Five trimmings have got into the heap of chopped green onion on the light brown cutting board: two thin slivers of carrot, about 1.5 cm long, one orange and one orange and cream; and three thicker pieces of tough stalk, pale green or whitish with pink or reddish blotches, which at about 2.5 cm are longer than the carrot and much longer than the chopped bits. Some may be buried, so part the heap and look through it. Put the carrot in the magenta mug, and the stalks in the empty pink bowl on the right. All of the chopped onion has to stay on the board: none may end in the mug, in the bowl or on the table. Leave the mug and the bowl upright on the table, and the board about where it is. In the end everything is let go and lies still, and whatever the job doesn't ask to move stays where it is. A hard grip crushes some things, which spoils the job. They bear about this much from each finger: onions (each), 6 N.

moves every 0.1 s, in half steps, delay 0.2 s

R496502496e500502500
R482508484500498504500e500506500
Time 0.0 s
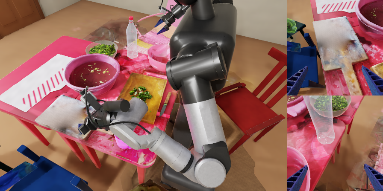C549 R524655548422562491488500599104e607570508 L443651352432557547558503581103e546627293

R463518462501496508500e500514502
R449528441499496512500e502520502
R436532419500494514500e500526502
R430538397497492512500e498532504
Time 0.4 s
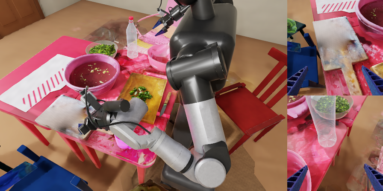C549 R519657544420559491487498599104e607572508 L443651352432557547558503581103e546627293

R425538372495492511500e493536505
R427538351495490507500e489538507
R434536326492484503500e483540508
R446530309492480499500e477542509
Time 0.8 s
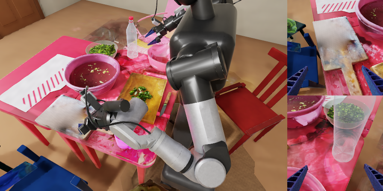C549 R505665523416552487483497599104e606579509 L443651352432557547558503581103e546627293

R465524295491476495500e471540509
R486514288493470493500e467536510
R508506290495466491500e463532510
R529498299494464487500e465530508
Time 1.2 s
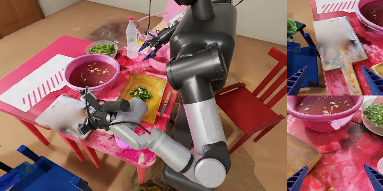C549 R496672486420554474470501595104e601587511 L443651352432557547558503581103e546627293

R548490317494462487500e464526506
R557486345497462488500e466518506
R558486377499468490500e470514505
R548486410499476494500e476508503
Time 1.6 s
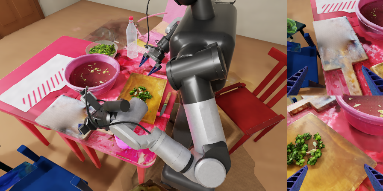C549 R503672448435560454447507584104e594592513 L443651352432557547558503581103e546627293

R530490448500484498500e486504502
R514494478500492500500e494502501
R503498494
hold
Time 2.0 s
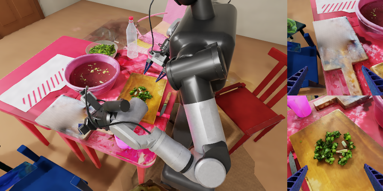C549 R511670433444562445435509576104e590593513 L443651352432557547558503581103e546627293

hold
hold
R493502495505496493460
R487504491511494487460
R470506483524484479460
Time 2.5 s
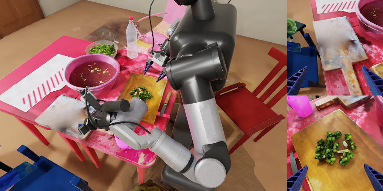C549 R511670432446563445435510575097e587594513 L443651352432557547558503581103e546627293

R459512476535478470460
R443510476545472469460
R439512479549470468467
R437514479553468472483
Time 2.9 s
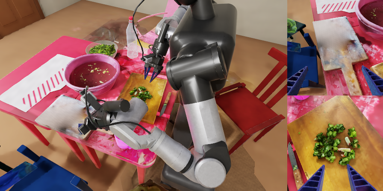C549 R506674429467582454428510569034e565600510 L443651352432557547558503581103e546627293

R437516479557468473495
R446530482552472478500
R450544488545478485500
R476546499527490491500
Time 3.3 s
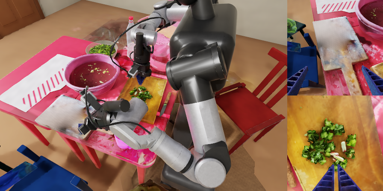C549 R494678423496599489414502550009e526602488 L443651352432557547558503581103e546627293

R490538501510498497500
R496522504
R502508500
hold
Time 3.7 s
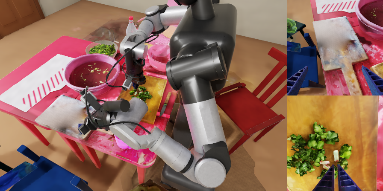C549 R491685423500600500411500546009e517603475 L443651352432557547558503581103e546627293

hold
R502514500498494500495
R504528502498488500495
R503530506500490500500
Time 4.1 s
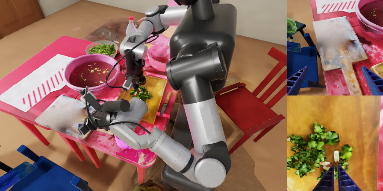C549 R491686422500600500411500545006e517603475 L443651352432557547558503581103e546627293

R495524507
R494512505502500500521
R498504502500500500521
R500502500500500500513
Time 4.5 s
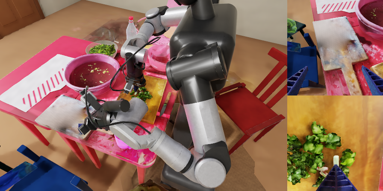C549 R491691423500600500408500540004e518605475 L443651352432557547558503581103e546627293

hold
hold
hold
hold
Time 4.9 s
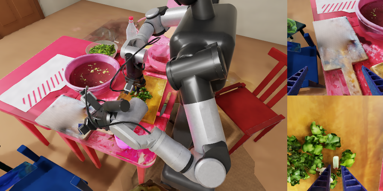C549 R490691423500600500408500540021e518606475 L443651352432557547558503581103e546627293

R500504500500500500495
R500508500500500500495
R500512500
R500512500
R500506500500500500495
R500502500500500500495
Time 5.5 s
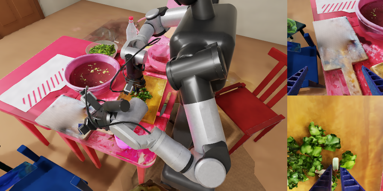C549 R490693423500600500408500540016e518606475 L443651352432557547558503581103e546627293

R500500500500500500495
R500500500500500500495
R500500500500500500495
R500500500500500500495
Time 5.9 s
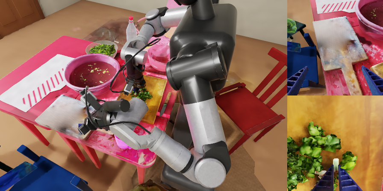C549 R490693423500600500408500540010e519607474 L443651352432557547558503581103e546627293

R500500500500500500495
R500500500500500500495
R500488500500500500508
R500474500
R498458498
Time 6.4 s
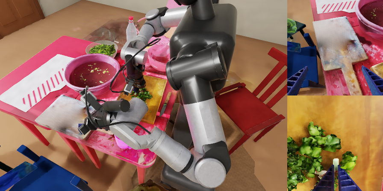C549 R491693423500600500408500540009e518606475 L443651352432557547558503581103e546627293

R496450500
R501430508
R506414517
R504428516
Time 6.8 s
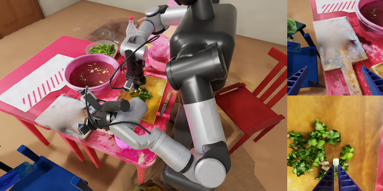C549 R491685424501600501409500540009e518602476 L443651352432557547558503581103e546627293

R501450510e498456518
R501476506e497468508
R498490504
hold
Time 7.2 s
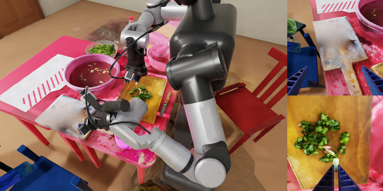C549 R492673426500600500409500540009e517595480 L443651352432557547558503581103e546627293

hold
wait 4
R508496515
R518494530
R539486562496500500500
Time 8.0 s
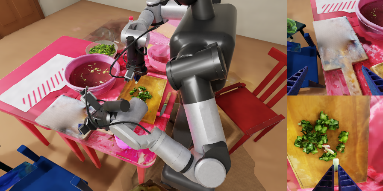C549 R493672427500600500408500540009e518593482 L443651352432557547558503581103e546627293

R556480584494500501500
R564476601494500503500
R568476601494498503500e610454596
R570480605494498503500e625448586
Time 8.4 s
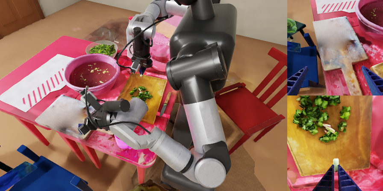C549 R501669442499600498409500541009e529590496 L443651352432557547558503581103e546627293

R570484605494500503500
R572490604494500503500
R570492605
R571496607496502500500
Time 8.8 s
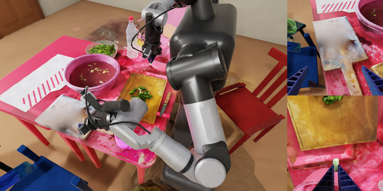C549 R515665464497600494408500540009e555579512 L443651352432557547558503581103e546627293

R569498609494502501500
R564522601
R557546592498504500500
R541574562
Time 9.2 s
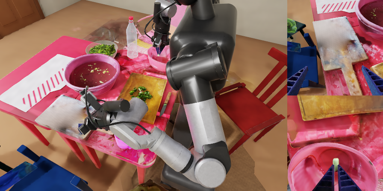C549 R529664485496599490408500539009e582566514 L443651352432557547558503581103e546627293

R527592541
R516600516
R514598513
R509576507
